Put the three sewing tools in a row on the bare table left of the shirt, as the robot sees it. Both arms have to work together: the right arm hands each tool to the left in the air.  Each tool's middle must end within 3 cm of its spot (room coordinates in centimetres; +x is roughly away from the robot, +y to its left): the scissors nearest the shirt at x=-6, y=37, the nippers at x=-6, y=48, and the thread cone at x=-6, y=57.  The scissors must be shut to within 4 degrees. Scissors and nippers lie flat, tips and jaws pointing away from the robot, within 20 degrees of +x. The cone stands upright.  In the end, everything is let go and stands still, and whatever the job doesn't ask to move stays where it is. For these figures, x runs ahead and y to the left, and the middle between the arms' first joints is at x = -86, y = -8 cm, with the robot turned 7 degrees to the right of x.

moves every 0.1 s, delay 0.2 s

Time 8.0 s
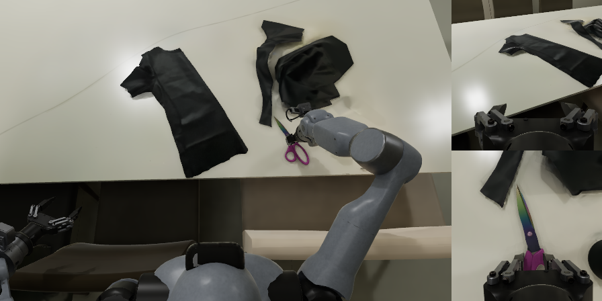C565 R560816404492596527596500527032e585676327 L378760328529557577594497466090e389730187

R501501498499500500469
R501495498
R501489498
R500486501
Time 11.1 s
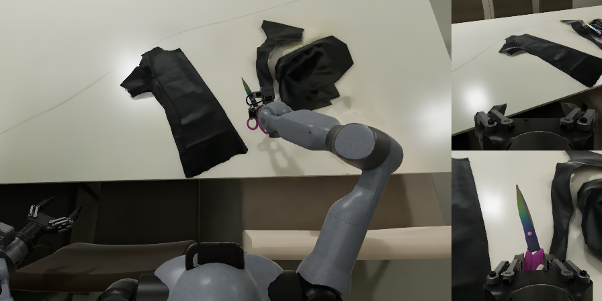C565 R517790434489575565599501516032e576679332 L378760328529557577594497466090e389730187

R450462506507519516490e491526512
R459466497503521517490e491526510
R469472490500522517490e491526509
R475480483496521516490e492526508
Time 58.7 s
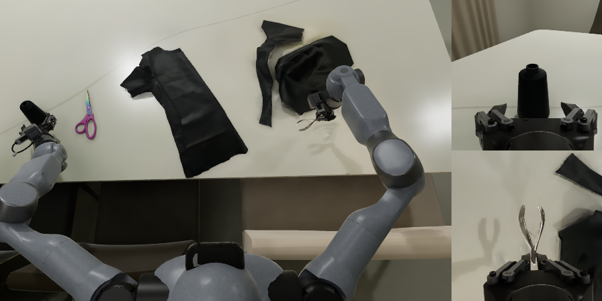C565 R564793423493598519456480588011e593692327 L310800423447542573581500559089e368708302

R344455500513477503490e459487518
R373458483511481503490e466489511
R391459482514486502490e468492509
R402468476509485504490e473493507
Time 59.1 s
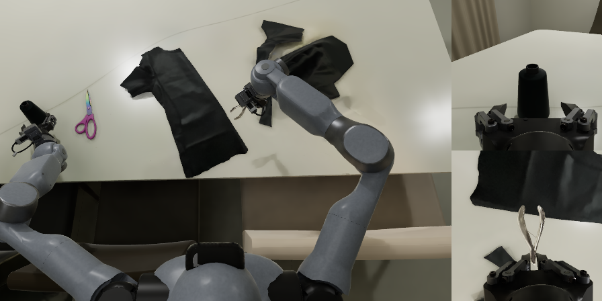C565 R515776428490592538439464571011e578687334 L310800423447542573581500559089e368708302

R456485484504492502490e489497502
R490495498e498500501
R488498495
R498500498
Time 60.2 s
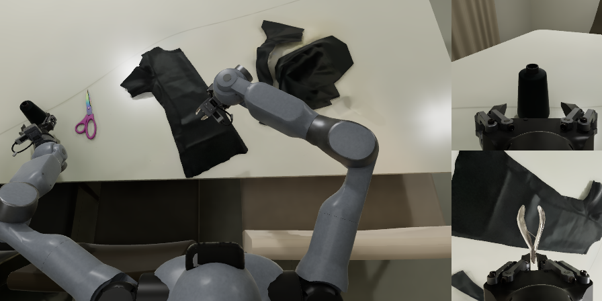C565 R486766422480588544430456556011e571685336 L310800422447543573581501559089e368707302

L590510523493519499500e502493503
L617507525493525501500e503491503
L638499522493530502500e503489504
L652491514494533503500e503488503
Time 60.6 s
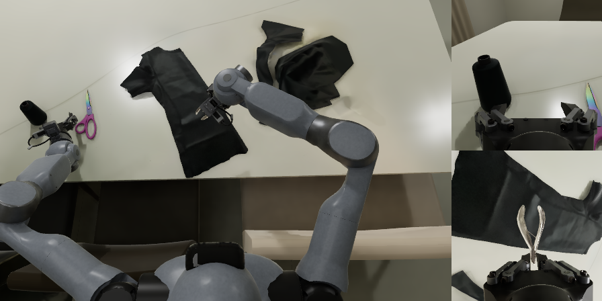C565 R486766422480588544430456556011e571685336 L342804429465549580593508536089e368705302

L658476505498535506500e503487503
L660466493501536508500e503487503
L655457481504535508500e503487502
L645450471507534509500e503487502
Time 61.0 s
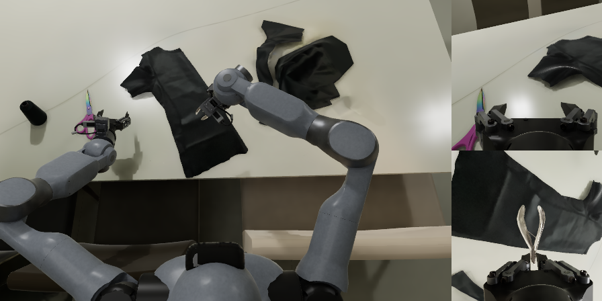C565 R486766422480588544430456556011e571685336 L403796430501552586597520487089e369700303

L629448463509532509500e503487502
L610450459510527508500e503489501
L588455461510522507500e502491501
L566465467508517505500e502493501
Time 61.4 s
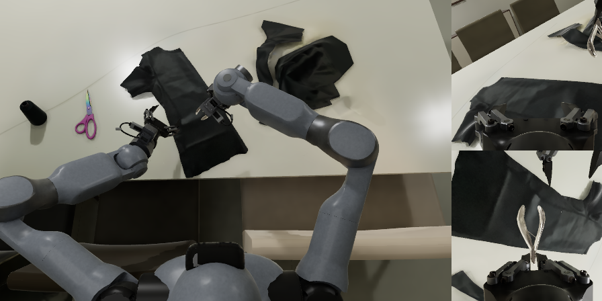C565 R486766422480588544430456556011e571685336 L454776415532543584579537451089e370696303

L538478479505510502500e501495500
L517491490502504500500e501498500
L505497497
L503499499
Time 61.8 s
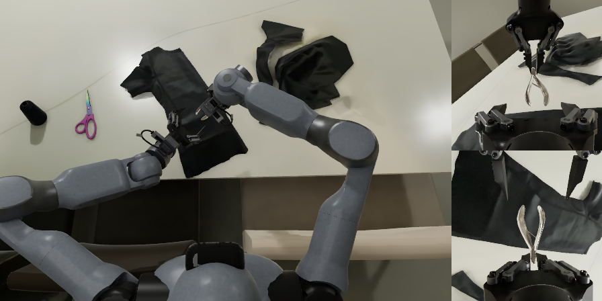C565 R486766422480588544430456556011e571685336 L471766406543538582569544443089e371693304

L502499499
L502499499
L502499499
L502499500
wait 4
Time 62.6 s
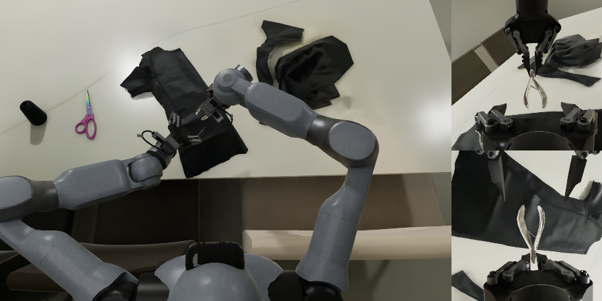C565 R486766422480588544430456556011e571685336 L471766405544538582569544443089e371693304

L503501503501499500489
L505502505502499499490
L506504506502499498492
L502504505
L502504505501498500489
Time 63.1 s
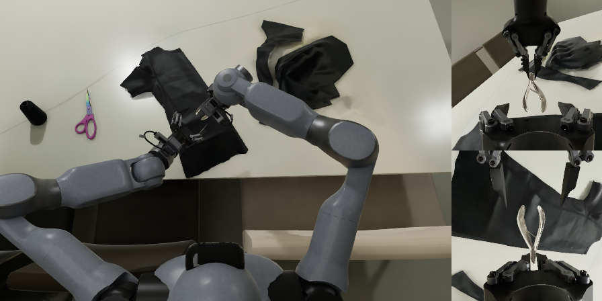C565 R486766422480588544430456556011e571685336 L473766407543535583570545445080e373694306

L502503506501498499490
L503505504500499499493
L500504505
L501504504501499499500
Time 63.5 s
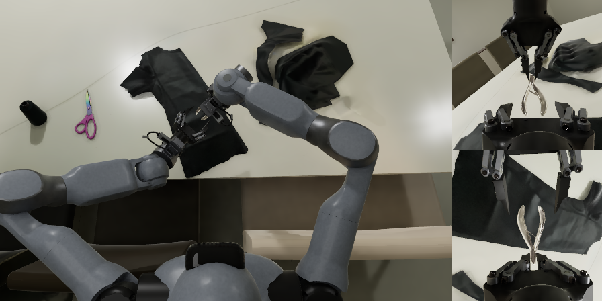C565 R486766422480588544430456556011e571685336 L475767409542533584572545446070e374696309

L501503504
L501505503
L501502504
L500503504
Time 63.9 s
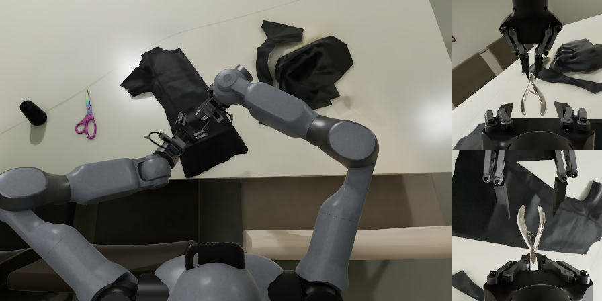C565 R486766422480588544430456556011e571685336 L476768410542532585572544447070e376697311

L500504504
L500505504
L500504504
L500504504
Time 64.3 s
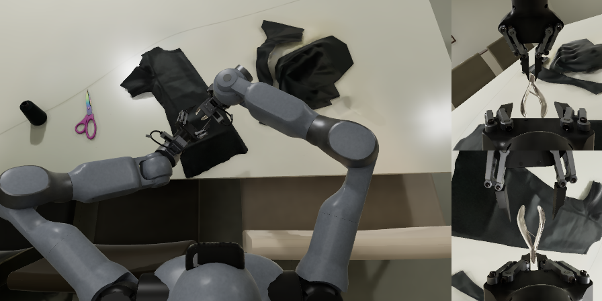C565 R486766422480588544430456556011e571685336 L476769412542532585572545447070e377697312

L500504504
L500504502500499500460
L499503501500499500460
L499502500500499500460
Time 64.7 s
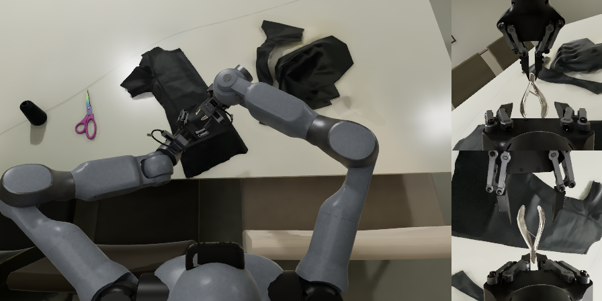C565 R486766422480588544430456556011e571685336 L477770413542532585572545448058e378697313

L499501500500499500460
L499501500499500500460
L499501500499500500460
L498501501
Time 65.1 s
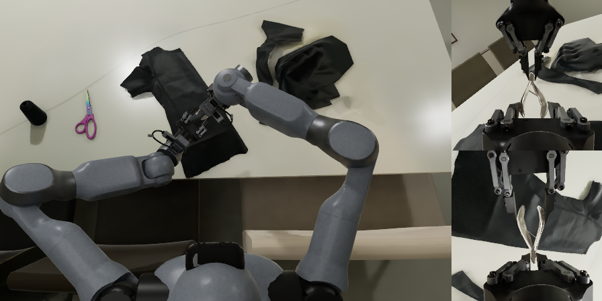C565 R486766422480588544430456556011e571685336 L477770413542532585573545448046e378698313

L498501501
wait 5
R499500500500500500516
R499500500500500500516
R500500500500500500513
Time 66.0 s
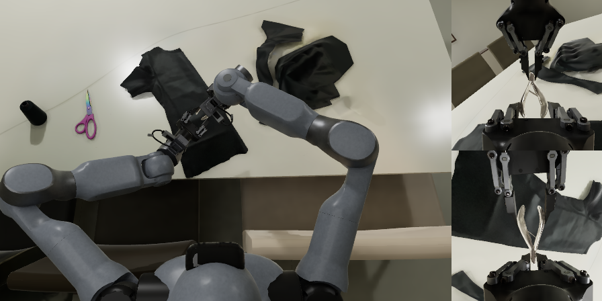C565 R486766422480587544430456556013e571685336 L477770413542532585573544447046e378698313

L503499498
L503499498
L502499498
L502499499
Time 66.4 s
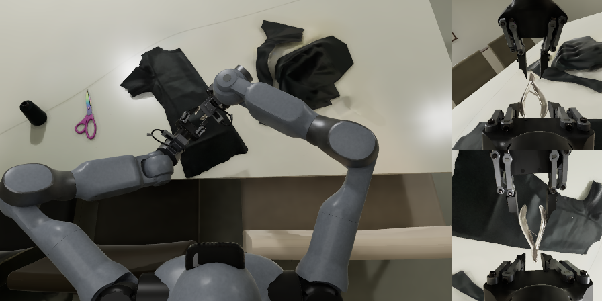C565 R486766422480587544430456556025e571685336 L476770413541533585573544448046e378698313

R502495498
R503490497
R505487496500500500531
R505487495500500500531
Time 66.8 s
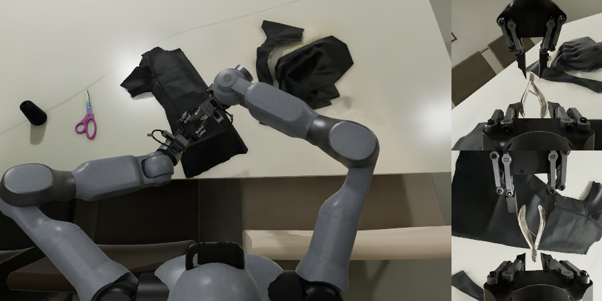C565 R486765421480588544430456556025e572684336 L476770413541532585573544448046e378698313

R504487495500500500540
R503487496500500500539
R502493498500500500528
R502498499500500500514
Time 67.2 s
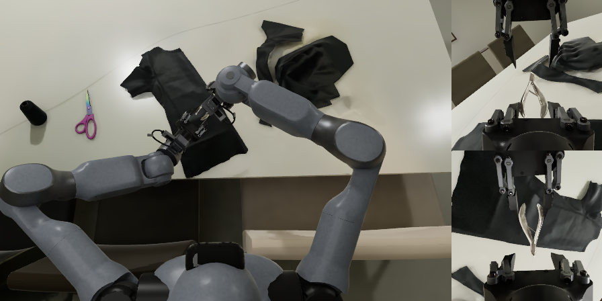C565 R488760420481588544430456556076e573682334 L476770413541532585573544448046e378698313

hold
hold
hold
hold
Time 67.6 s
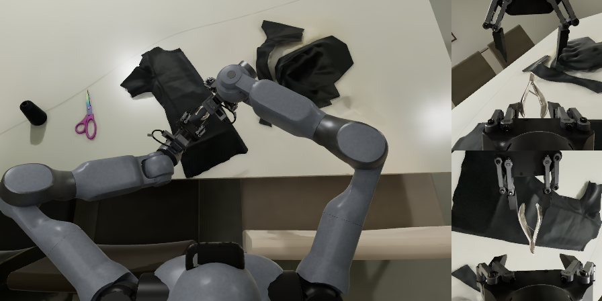C565 R488759419480588544430456556088e574681334 L476770413541532585573544448046e378698313

L496502504e499502499
L483508513498497500490e498504498
L463518524495493500490e495507496
L443525534493490501490e492511493
L424531541491488500490e490514491
L406535542490485499490e489515489
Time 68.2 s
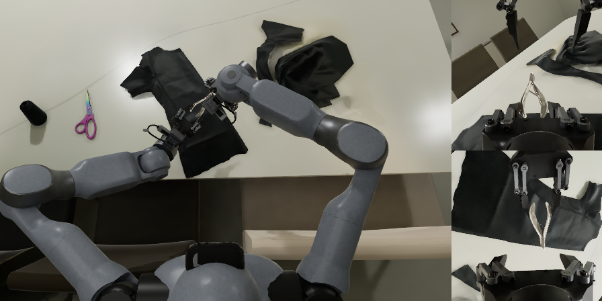C565 R488759419480588544430456556088e574681334 L465776421536538585576542450046e376700312

L389537539489482498490e488516487
L379537531488481496490e488517485
L369534522488481494490e488516484
L364531510489480493490e488516483
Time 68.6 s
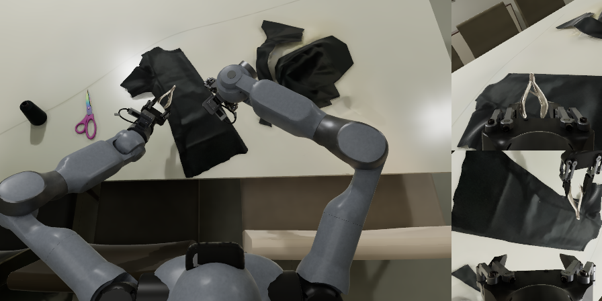C565 R488759419480588544430456556088e574681334 L426790437519551584587531461046e372706307

L362526499491479492490e488515482
L369521487493480490490e489514482
L376515478495481490490e490512482
L387509473496483491490e492510484
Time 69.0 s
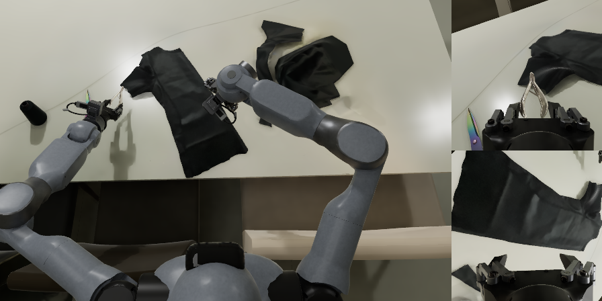C565 R488759419480588544430456556088e574681334 L375801440506561579597515482046e367712300

L403503471497485492490e493508486
L420499473499487494490e494506488
L441498477500490496490e496504491
L465500485500495497490e498503494
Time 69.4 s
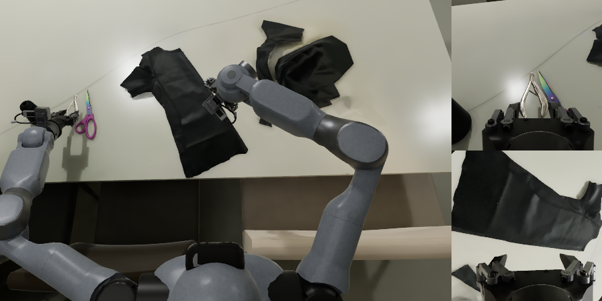C565 R488759419480588544430456556088e574681334 L336802430497564577600503502046e364715295

L486501493e499502498
L495502497
L499502498
L499502498
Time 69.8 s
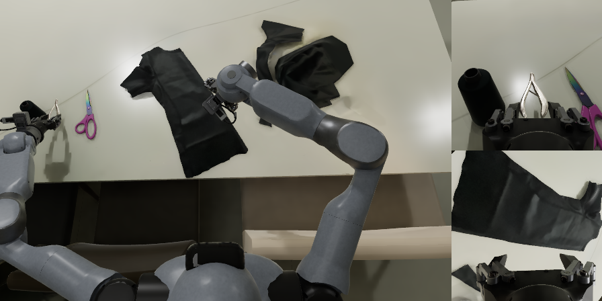C565 R488759419480588544430456556088e574681334 L328802427495564577600500506046e363716293

L499502498
L499502498
L499502498
L499501498
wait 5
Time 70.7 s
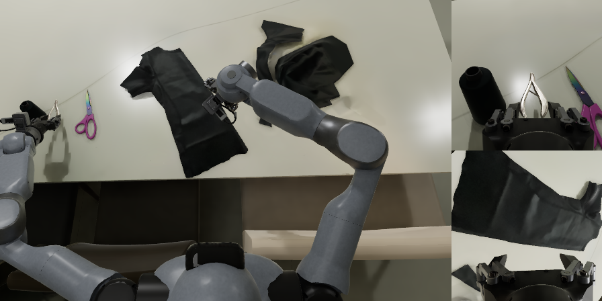C565 R488759419480588544430456556088e574681334 L327802427495564576600500506046e363716293

hold
L500505500
L500510501
L500509501
L501508501
L500508501e504497508
L501510501e504496509
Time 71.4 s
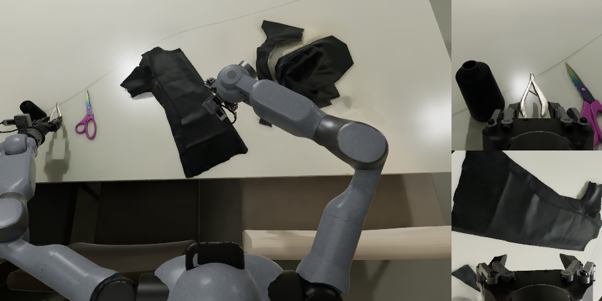C565 R488759419480588544430456556088e574681334 L327805427495564576600500506046e364717295

L499507501
L499505501
L500504500
L501505501
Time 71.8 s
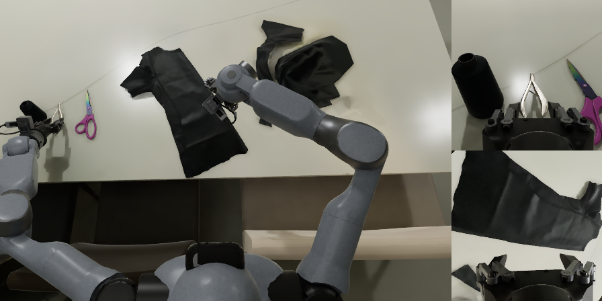C565 R488759419480588544430456556088e574681334 L327809427495564576600500506046e365717297

L500505501e504497508
L500505501e504496509
L499504501
L499503502
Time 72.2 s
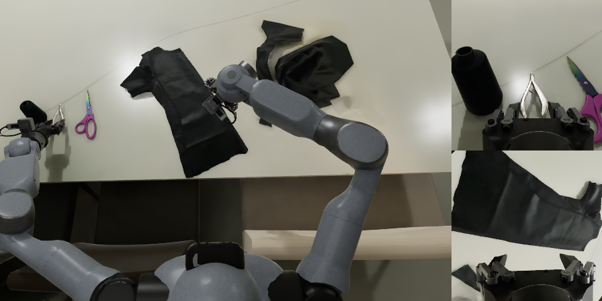C565 R488759419480588544430456556088e574681334 L328811426496565576600499506046e366717299

L501504502
L501505501
L500504501
L500503501e504498507
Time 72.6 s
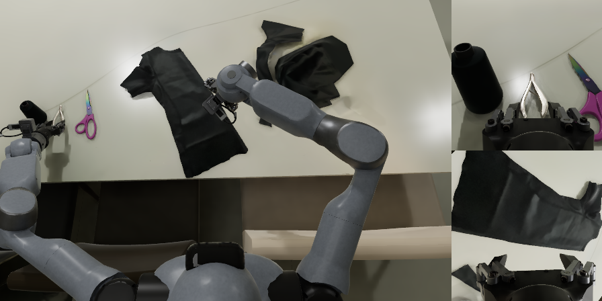C565 R488759419480588544430456556088e574681334 L327813427495565576600500506046e367717300

L501503502e504497508
L500503502
L500503502
L500504501
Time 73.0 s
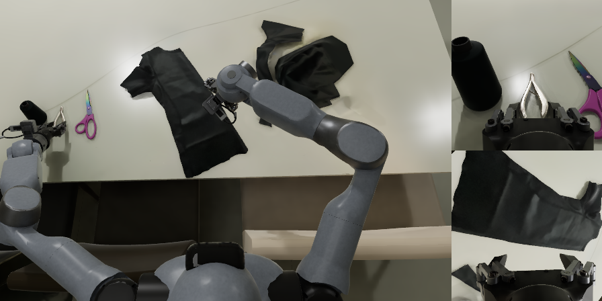C565 R488759419480588544430456556088e574681334 L327815427496565576600500506046e368717302

L501502501
hold
hold
hold
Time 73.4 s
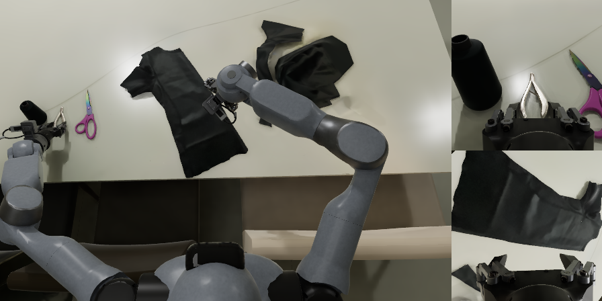C565 R488759419480588544430456556088e574681334 L327815427495564576600500506046e369718302

L501500501500500500516
L500500501500500500516
L500500501500500500514
L500500500500500500505
hold
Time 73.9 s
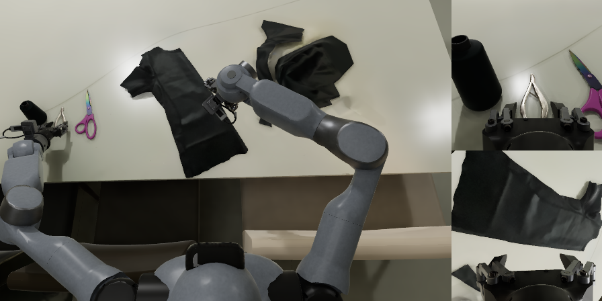C565 R488759419480588544430456556088e574681334 L327815427495564576600500506060e369718302

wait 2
L500496498
L500491497
L500486496500500500505
L501486495500500500505
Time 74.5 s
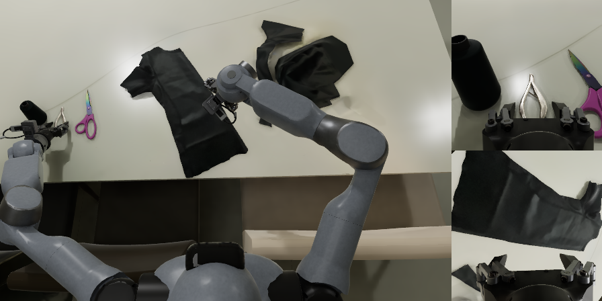C565 R488759419480588544430456556088e574681334 L328814426495565576600500506061e368717301

L501488496
L501488496500500500525
L501487495500500500524
L500488495500500500516e497487494
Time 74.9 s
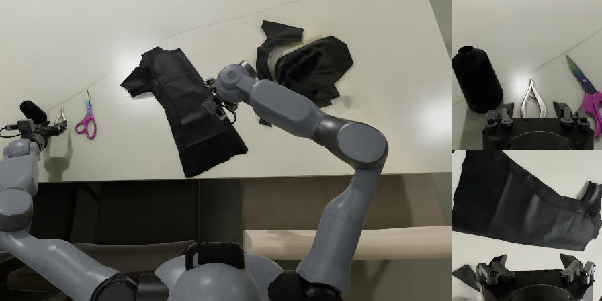C565 R488759419480588544430456556089e574681334 L328809425495565576600500506073e365712298

L500494498500500500504e499491499
L500498500
hold
hold
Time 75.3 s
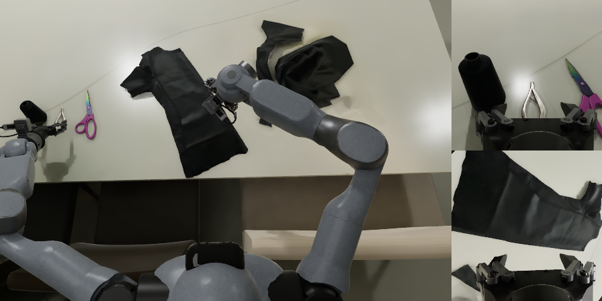C565 R488759419480588544430456556089e574681334 L328806423495565576600500506089e364709296

hold
hold
hold
hold
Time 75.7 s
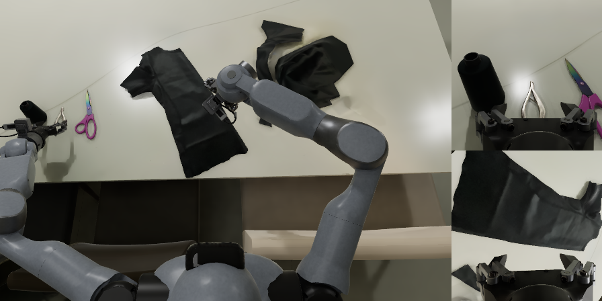C565 R488759419480588544430456556089e574681334 L328806423495565576600500506089e364709296

hold
hold
hold
hold
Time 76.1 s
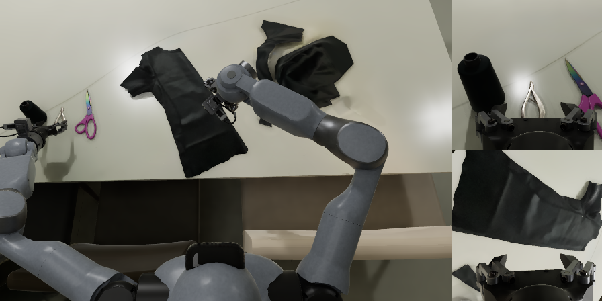C565 R488759419480588544430456556089e574681334 L328806423495565576600500506089e364709296

hold
hold
hold
hold
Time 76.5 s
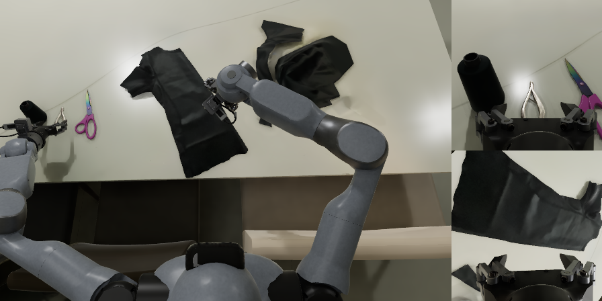C565 R488759419480588544430456556089e574681334 L328806423495565576600500506089e364709296

done
